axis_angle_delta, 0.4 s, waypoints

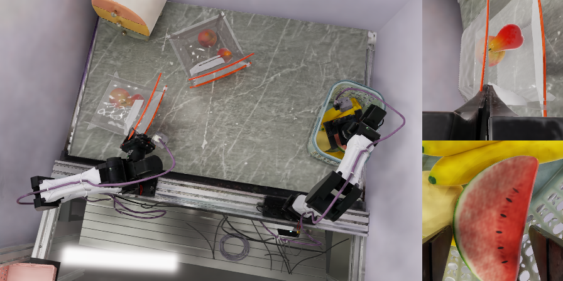R 299 -445 88, 36 7 -93, 50 -86 13, 87. L 172 289 181, 93 13 -36, -18 -67 -72, 2. Camera -52 -11 1371, 19 3 -98, 17 -99 0

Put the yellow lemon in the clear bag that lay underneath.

right position: -0.2 0.1 -0.7; rotation: 0.40 0.81 -0.42 1.1; gripper: 7.3
left position: 0.0 0.0 0.0; rotation: -0.97 -0.23 0.04 0.1; gripper: 0.1
